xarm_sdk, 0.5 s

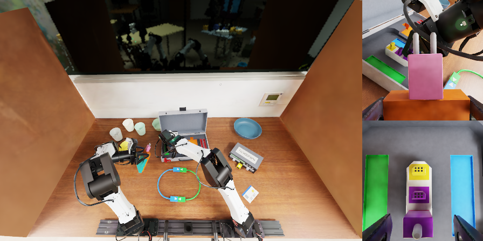R 426 86 70, 51 3 -86, 8 -100 2, 51. L 338 247 155, 37 -87 -32, -81 -47 36, 64. Camera -75 20 878, 68 2 -74, 1 -100 -2
right.set_servo_cartesian([426.4, 86.5, 69.7, 179.0, -30.7, 5.0])
right.set_gripper_position(459)
left.set_servo_cartesian([337.8, 247.3, 154.8, 131.5, -61.6, -15.0])
left.set_gripper_position(581)

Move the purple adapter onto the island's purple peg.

right.set_servo_cartesian([425.5, 90.0, 68.2, 179.9, -30.3, 5.0])
right.set_gripper_position(455)
left.set_servo_cartesian([337.8, 247.2, 154.9, 131.2, -61.7, -14.7])
left.set_gripper_position(203)
